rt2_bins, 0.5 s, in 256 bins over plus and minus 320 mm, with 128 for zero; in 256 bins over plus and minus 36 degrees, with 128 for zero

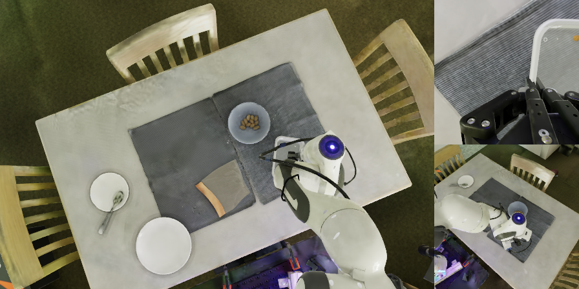R 454 -291 46, 0 0 -100, 50 87 -1, 5. Camera 451 32 1294, 13 -5 -99, -38 -93 0

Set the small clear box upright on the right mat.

0 128 128 128 127 128 129 157
